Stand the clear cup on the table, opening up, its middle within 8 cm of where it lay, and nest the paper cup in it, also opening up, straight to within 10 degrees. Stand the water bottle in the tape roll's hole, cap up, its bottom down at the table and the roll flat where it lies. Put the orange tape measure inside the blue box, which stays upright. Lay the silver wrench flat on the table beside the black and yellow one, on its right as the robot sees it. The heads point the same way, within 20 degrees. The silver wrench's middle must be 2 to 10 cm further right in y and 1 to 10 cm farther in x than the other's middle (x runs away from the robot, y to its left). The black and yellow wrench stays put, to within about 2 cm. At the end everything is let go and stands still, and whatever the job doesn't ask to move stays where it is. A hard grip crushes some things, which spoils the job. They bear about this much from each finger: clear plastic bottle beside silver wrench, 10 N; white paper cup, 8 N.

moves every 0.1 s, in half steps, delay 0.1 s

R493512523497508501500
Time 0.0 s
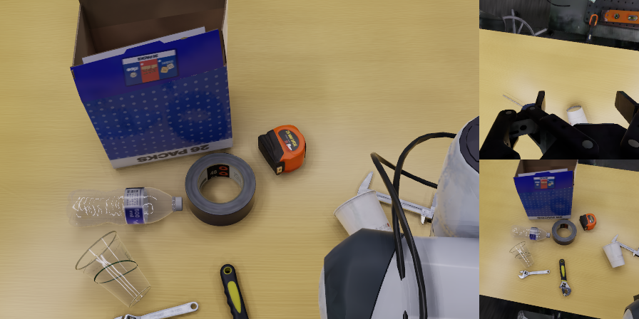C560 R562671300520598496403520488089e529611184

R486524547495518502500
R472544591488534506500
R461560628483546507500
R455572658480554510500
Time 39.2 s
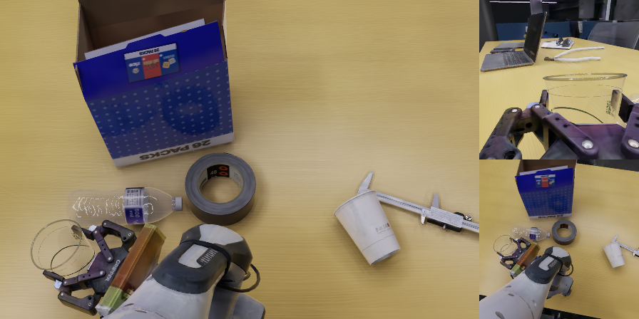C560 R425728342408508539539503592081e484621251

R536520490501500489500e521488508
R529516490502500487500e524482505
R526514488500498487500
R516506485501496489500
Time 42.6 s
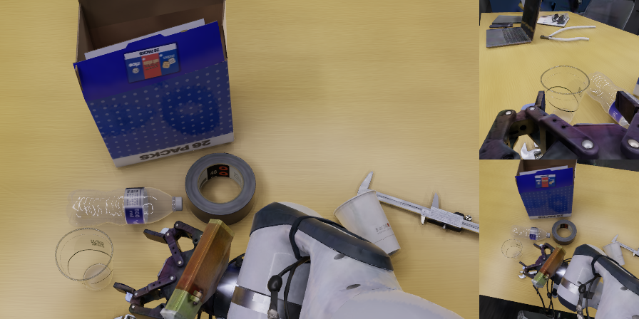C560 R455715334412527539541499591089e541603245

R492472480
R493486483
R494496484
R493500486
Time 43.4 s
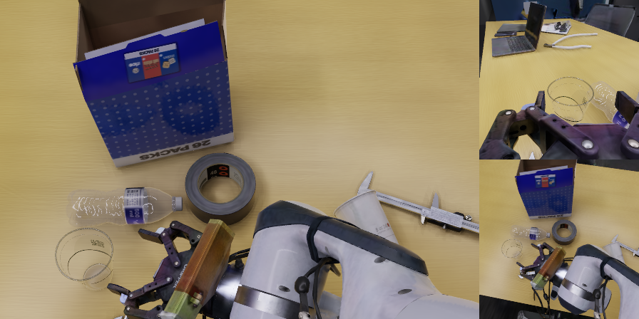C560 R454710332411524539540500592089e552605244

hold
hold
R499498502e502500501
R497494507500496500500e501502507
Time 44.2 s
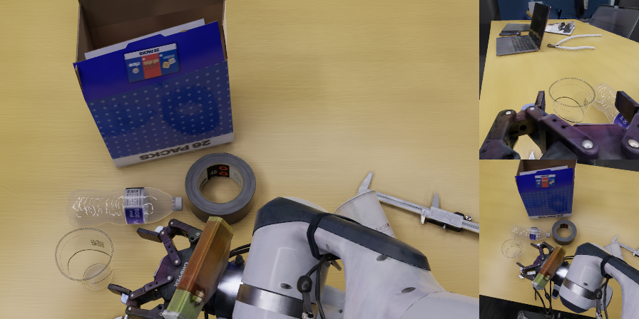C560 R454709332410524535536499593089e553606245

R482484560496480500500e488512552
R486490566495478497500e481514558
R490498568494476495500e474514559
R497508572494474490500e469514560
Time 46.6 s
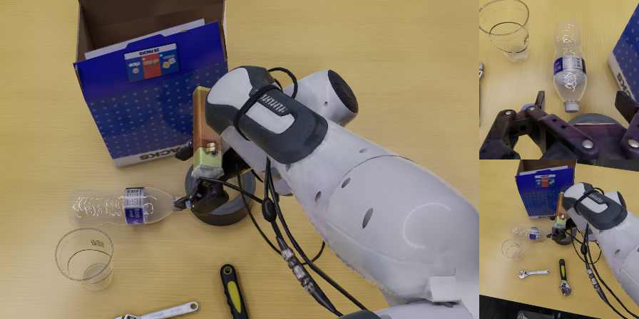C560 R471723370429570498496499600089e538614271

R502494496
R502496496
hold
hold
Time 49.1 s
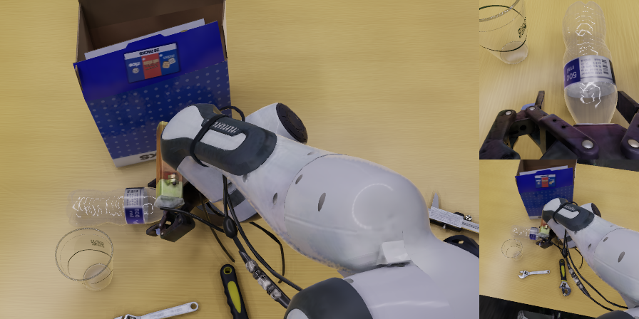C560 R458743366431572495495502600089e534622281

R477506525504502506500
R481502522505502504500
R482500520505502504500
R482500518505502504500
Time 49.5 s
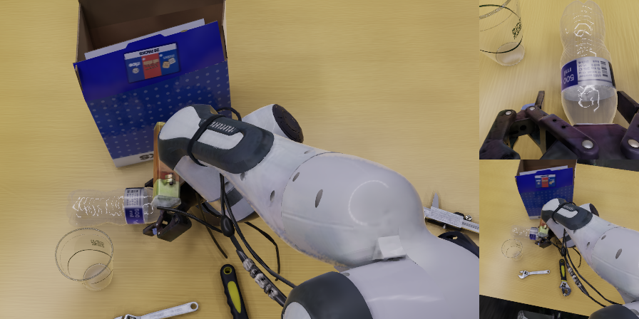C560 R456744366431572495495502600089e534624283

R482500518505502504460
R481502516505502504460
R484502515505502504460
R489502510503502504460
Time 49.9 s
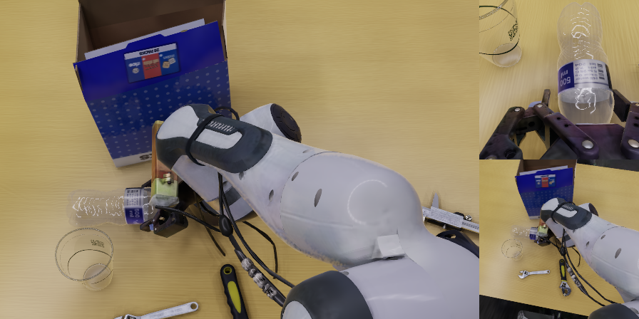C560 R455744368431572496495501600072e534624284

R493500505501500503460
R498502504501500503460
R500502500499500502460
R501502498500500500460
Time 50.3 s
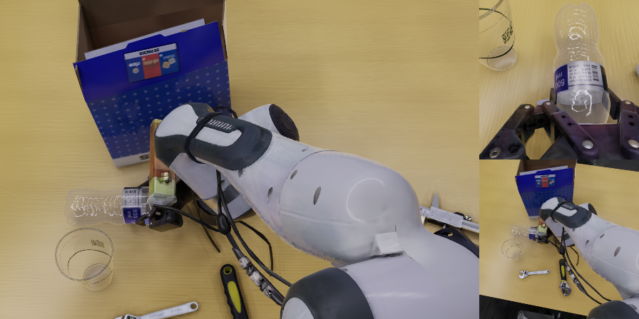C560 R454744369429571497495500600062e534625284

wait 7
R502472496
R502442496
R510390498500498491490
R516340499500496482490
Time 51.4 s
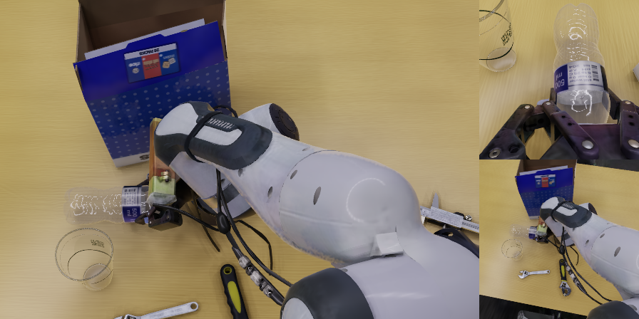C560 R454742369429571497495499600062e533624283

R538322500501488452490
R558324499503482428490
R571350501507480410490
R575374505512482406490
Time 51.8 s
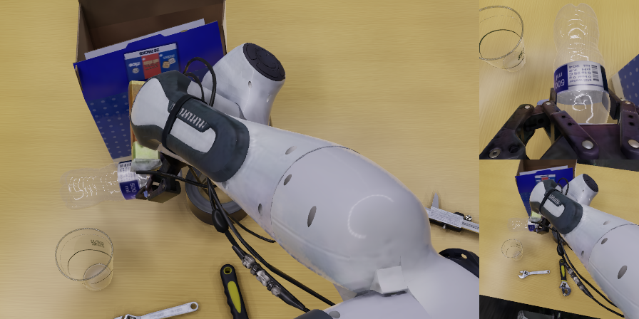C560 R458721371447584494486499599062e530616274

R583400511517482404490
R589418518519482405490
R596434526523484405490
R599442530527484406490
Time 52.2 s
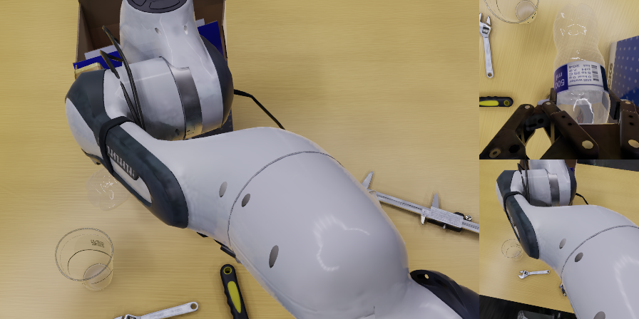C560 R467706372493600499472499596062e523612267

R603456534530484410490
R603468534533484412490
R597480533532486424490
R586492528529488434490
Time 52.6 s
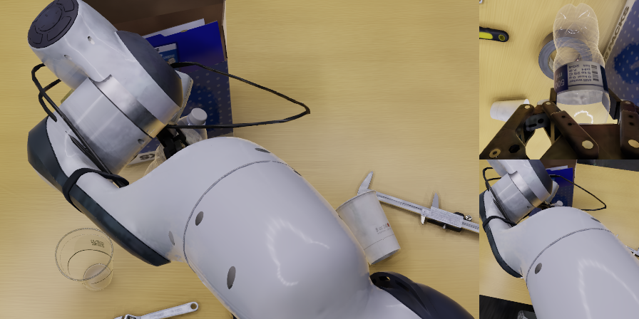C560 R481701376537592516460500592062e518612266

R573494519524492449490
R563492512520494459490
R549486508516496470490
R539482506513498477490
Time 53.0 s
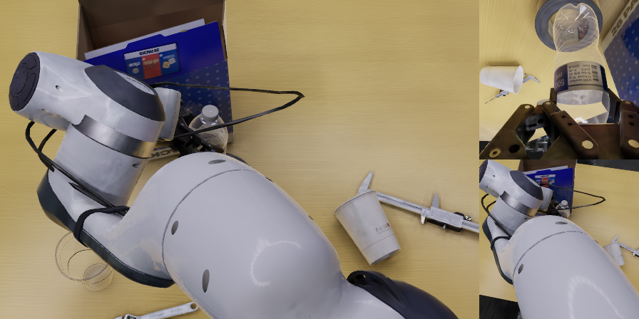C560 R489703379556578528454501589062e515613266

R530480503511502485490
R523478502509502491490
R520478501508504493490
R518478500508502493490
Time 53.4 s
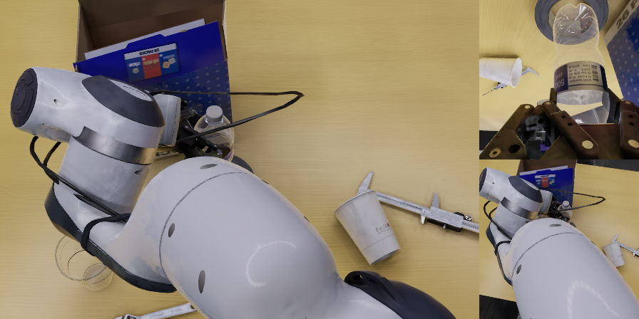C560 R491703380560574531453501588062e515613266

R518478500508502493490
R516478499506502492490
R515480496505502494490
R511484496
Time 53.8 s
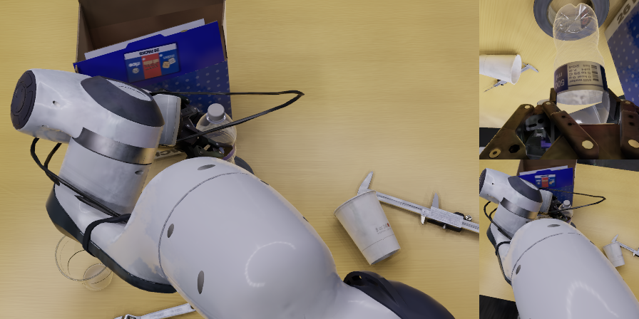C560 R492702380561572532453501588062e515613266

R506490496
R504494497
hold
hold
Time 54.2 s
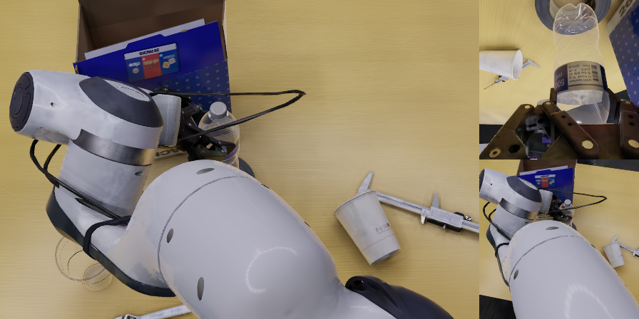C560 R493700380563571533454500589062e515612265

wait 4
R497518501501500498490
R497532501503500495490
R496552500
R494568504
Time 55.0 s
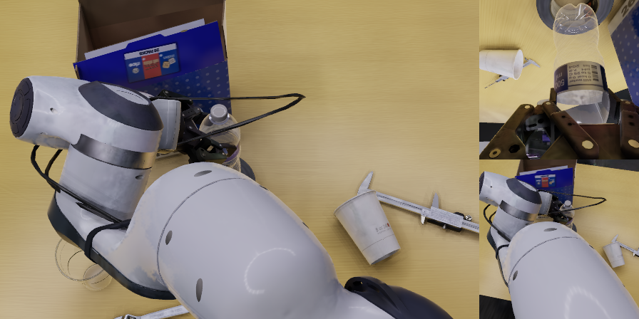C560 R494702379564570533454500589062e515612265

R495574506
R495574511
R494566513
R492558512
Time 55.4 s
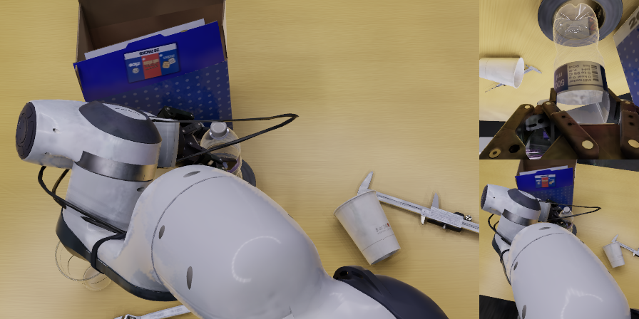C560 R494711378565568533454501589062e514614268

R493544510
R493534510
R493522510
R493516510
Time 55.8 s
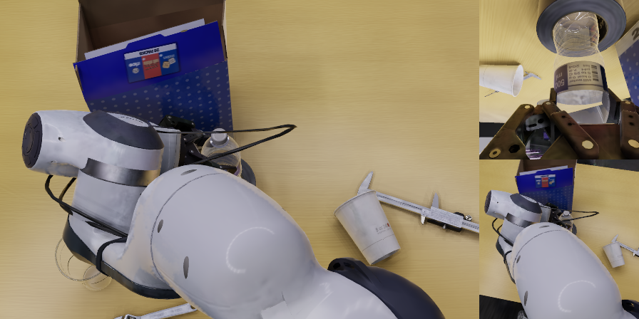C560 R494716378566568533454501589062e513616270

R493514510
R493512510
R494512508501500503527
R495510506501500503527
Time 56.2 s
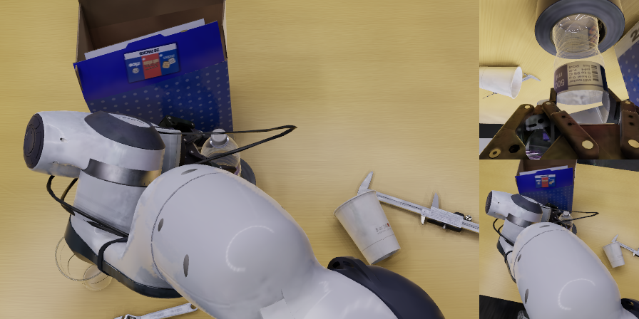C560 R494717379565569533454501589062e513616270

R496506505499500502527
R497502505499500502520
R498498504500500500512
R498498504
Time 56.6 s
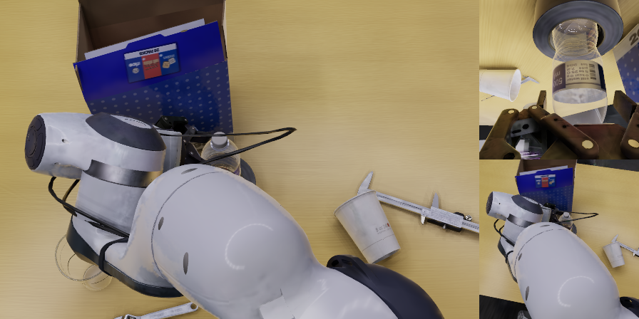C560 R493718379564569533454500589087e513617271

R498498504
hold
hold
hold
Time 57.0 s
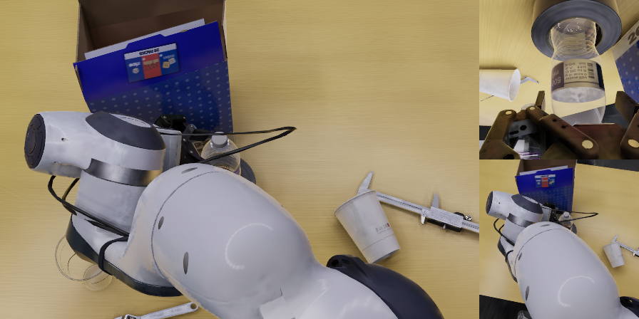C560 R493718379564569533454500589089e513617271

hold
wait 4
R481478489
R464458478
R429422459
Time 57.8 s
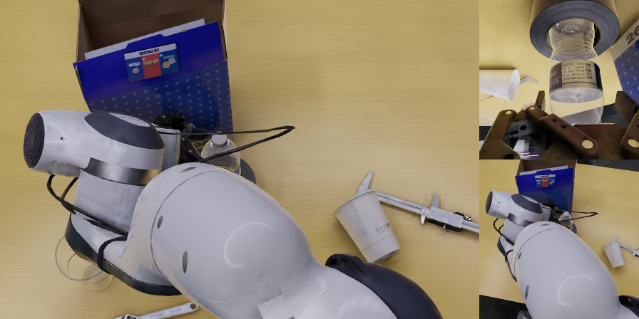C560 R492717380564569534454500589089e512617271

R403392438
R404406405490506515460
R414430379482510529460
R452488351472514549460
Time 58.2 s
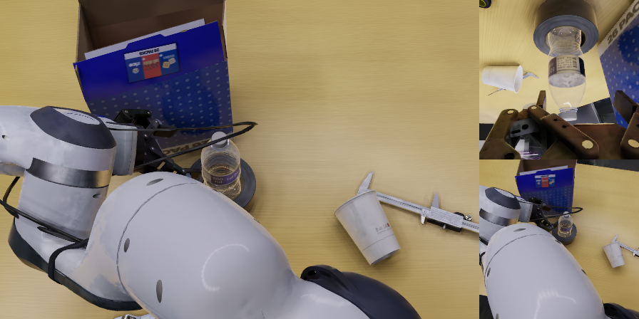C560 R478706372563571533454499589081e510615266

R483532332467518564464
R507566319467520573473
R519578312469522578482
R521580313475522575491
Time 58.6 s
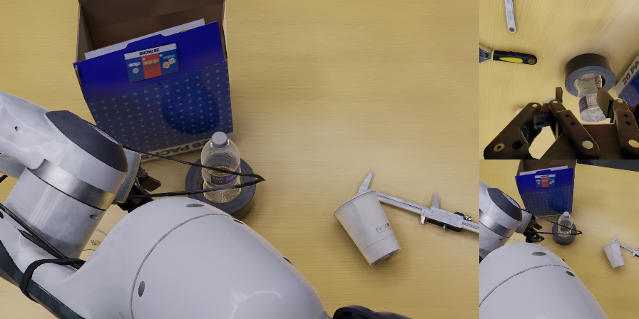C560 R469710351538591514463501593045e516608255

R519580316481522573500
R516580355490516553500
R516580397497512534500
R512570437500508518500
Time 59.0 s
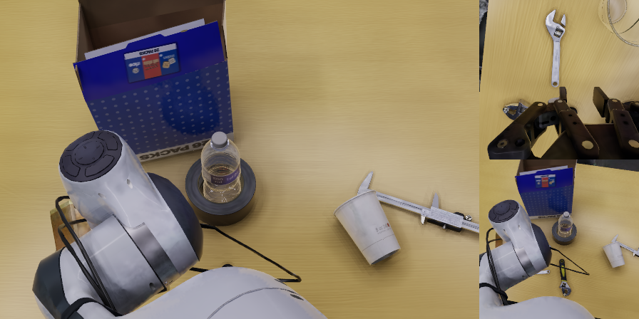C560 R468724329506600500471502596040e522602241

R505560462501506512500
R501542480501504507500
R497530488501504507500
R495516491500504504500
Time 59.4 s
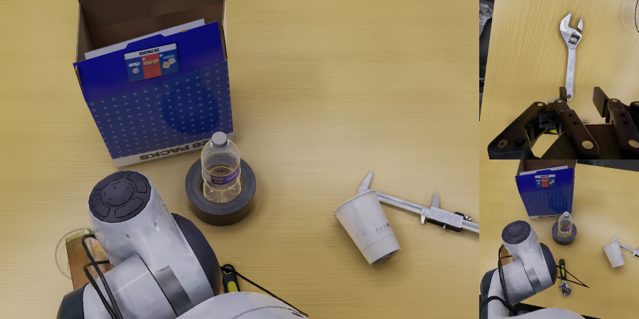C560 R469732324502600500472501596040e523602240

R498508490500504504500
R498504490
R500500491
R500500491
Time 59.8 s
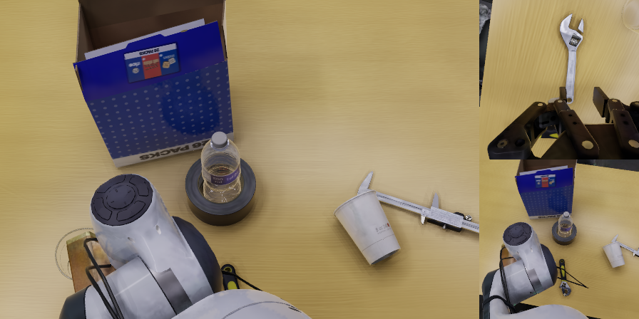C560 R469734324502600500472501596040e522602241

R500500491
R500500491
R503498493
R504496495
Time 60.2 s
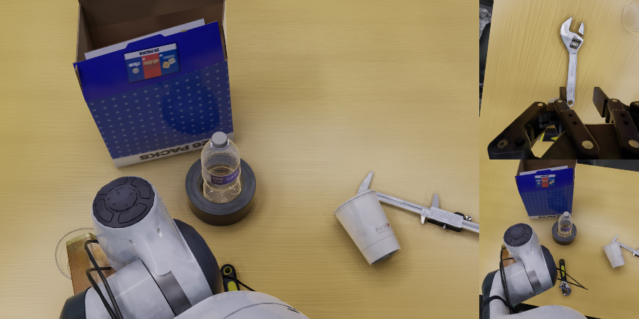C560 R468735323500600499473501596040e522602241

R505494498
R504494500
R503496499
hold
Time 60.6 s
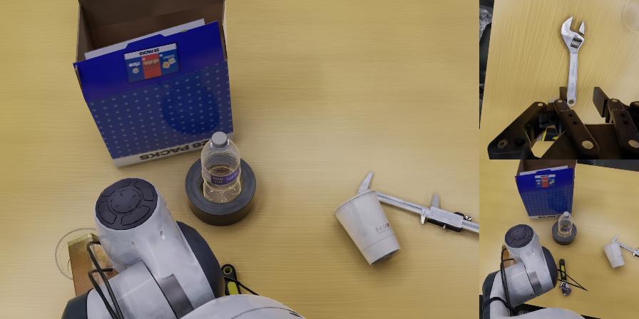C560 R469734323500600500474500597040e522602240

hold
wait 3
R484520497
R469540492500502500500
R459562489
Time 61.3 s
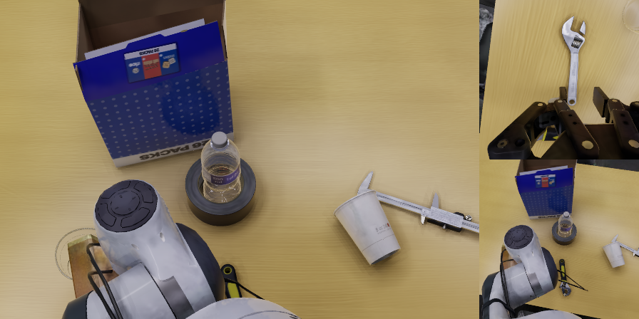C560 R468734322500600500473500596040e522602240

R456578490
R468578498
R479572503
R486556507
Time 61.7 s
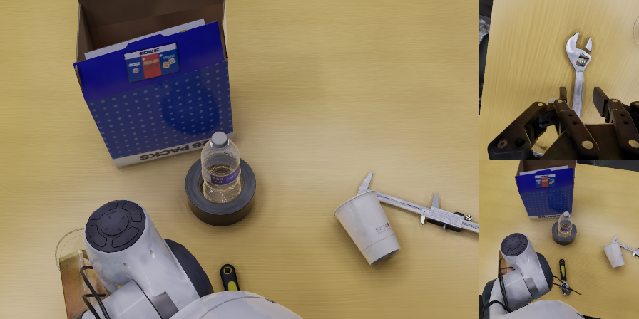C560 R464743320499600500474500597040e520604246

R489542508
R493526510
R495516511
R496510513
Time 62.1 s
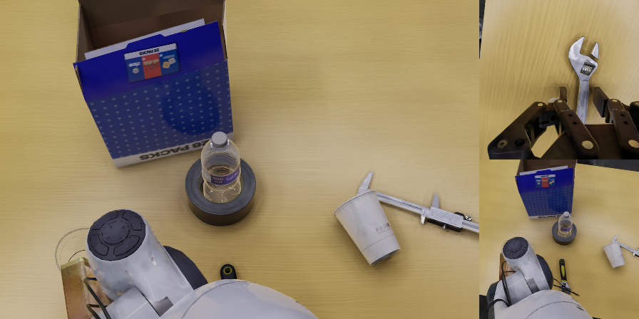C560 R463748319498600499474500597040e519605251

R496508513
R496508513
R495508511
R494508508
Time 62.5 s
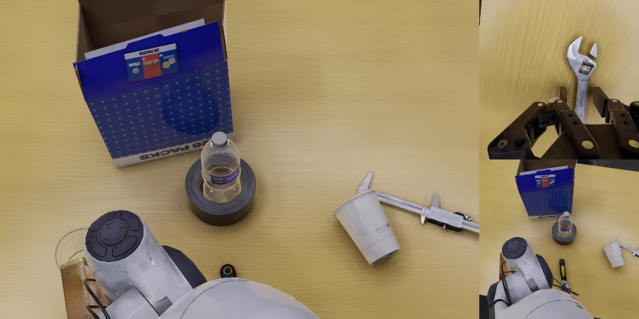C560 R463748320499600500474500597040e519605251

R496506505
R496502503
hold
hold
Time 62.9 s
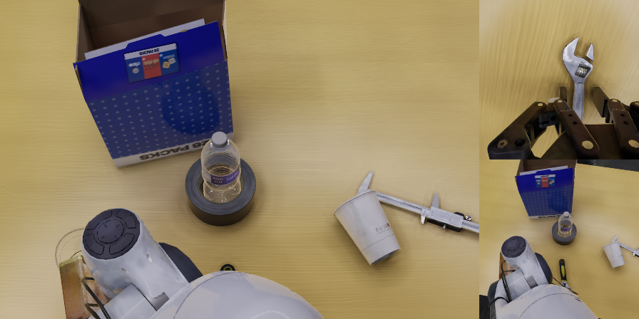C560 R462750321500600500475500597040e518606253

R503498499
R504498497
R504498497
R504498497
R504498497
R504498497
R504498497
R502498496500502500460
R502498496500502500460
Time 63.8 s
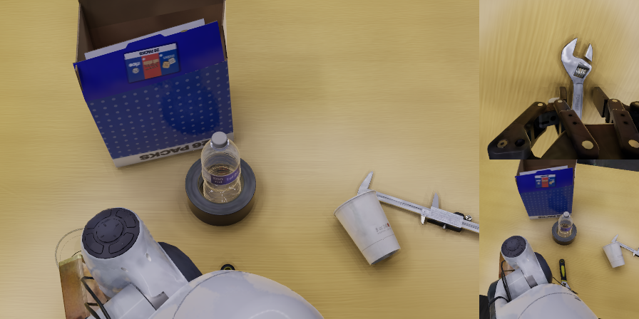C560 R462750321500600500475500597039e518606253

R502498496500502500463
R502498496500502500472
R502498496500500500481
R502498496500500500486
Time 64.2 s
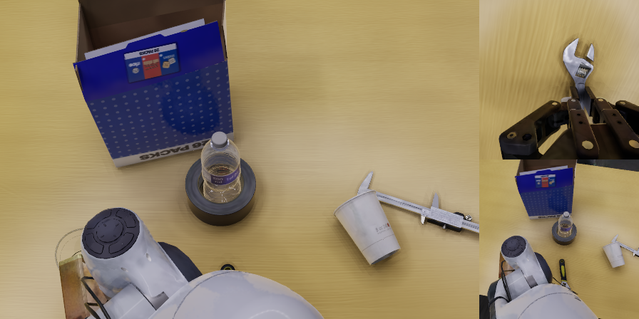C560 R462750321500600500475500597014e518606253

R502468496500500500487
R502440496500500500487
R521408501500482500490
R539388506500462500490
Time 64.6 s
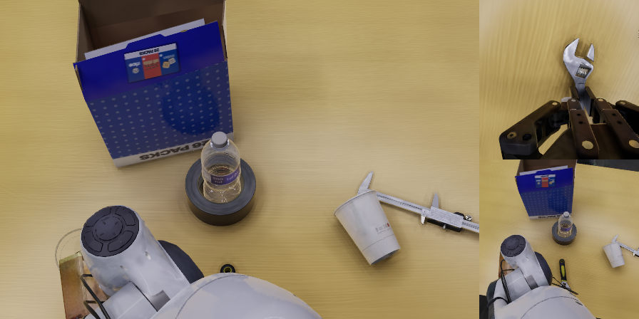C560 R463747321500600500475500597014e519605251

R574408513499432502490
R572440512499436502490
R595474514497422501490
R576494508497434501490
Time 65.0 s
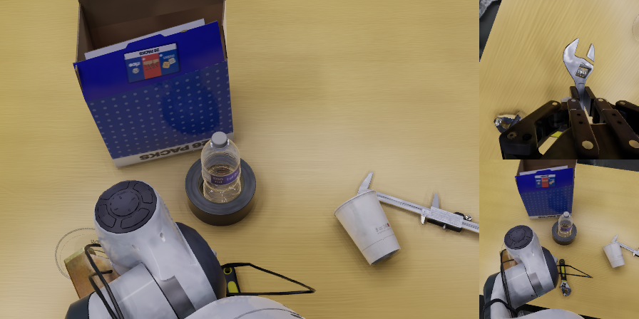C560 R471734323501600501449499586014e523602240

R588502511496422503490
R566500510496434503490
R581498516498420504490
R563496517500434504490
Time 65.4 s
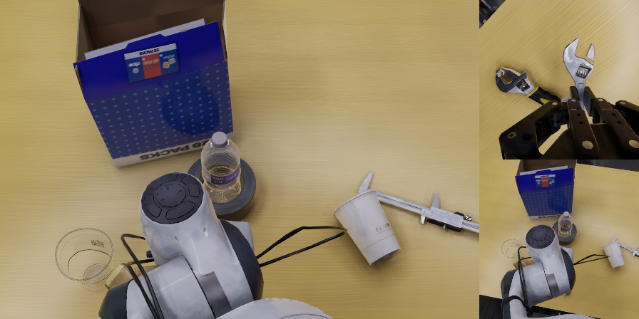C560 R484734325502600500422502562014e525601237

R581496521500422504490
R564496519502436505490
R580498523502422505490
R564498519502434505490
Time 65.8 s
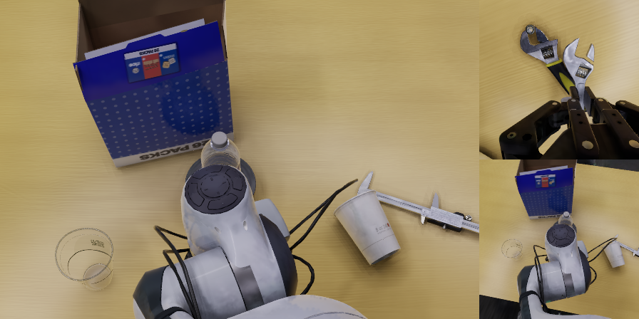C560 R496735327502600499405502531014e527601236

R580504523502420505490
R559504520502438505490
R577510524502424505490
R557508520503442504490
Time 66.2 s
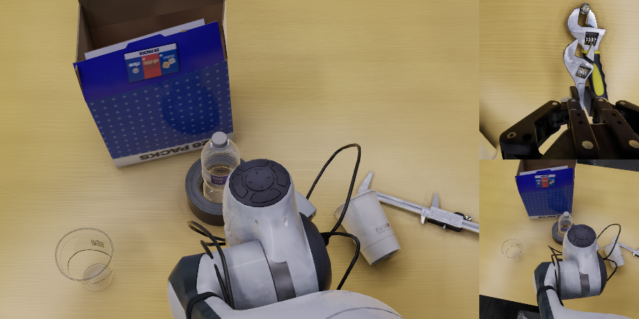C560 R507735329502600499400502496014e529601236

R546534520503454504490
R532560517503464504490
R517572515501476503490
R510574516501484503490
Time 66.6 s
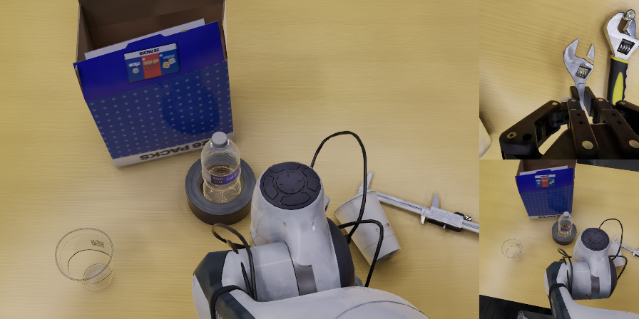C560 R514739330501600500404501474014e530601238

R506558516501490503490
R505542518502494501490
R507524519
R507512519
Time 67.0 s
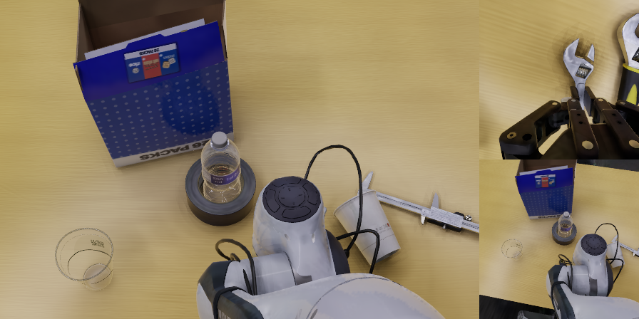C560 R515747330500600499405500470014e530603245

R507506519
R507504519
R507504519504496502527
R507506517502496501527
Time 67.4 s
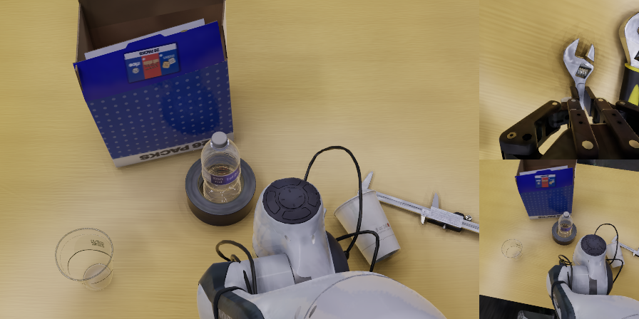C560 R515748330500600499405500470014e530603246

R505506513500496500526
R500506509500498500517
R497504505500498500509
R496504500
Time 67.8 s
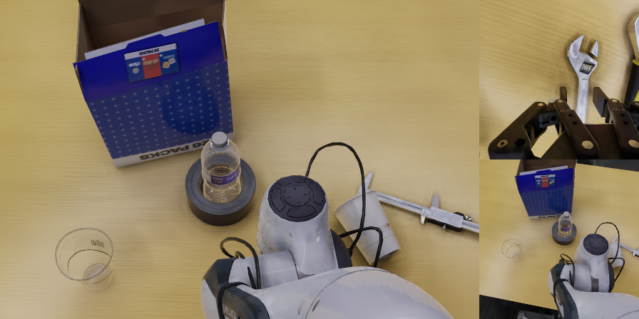C560 R516748332500600500405500469040e530603247

hold
hold
hold
hold
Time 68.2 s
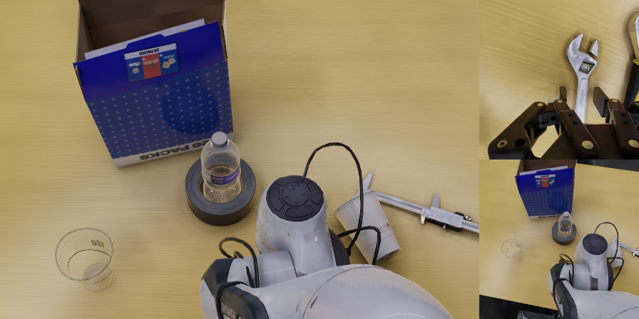C560 R515749332500600500405500468040e530603248

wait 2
R501470498
R500442500
R509402500498518499540
R518370500496534498540
R534378503496570500540
